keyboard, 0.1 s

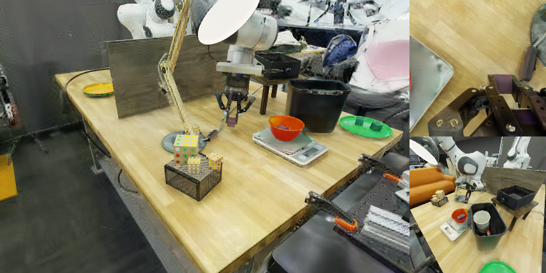R 97 360 748, -11 93 -35, -97 -2 26, 26. Camera 423, 1 49 87, 100 -1 0

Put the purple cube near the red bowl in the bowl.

> d13 r7 s4 q4 x26
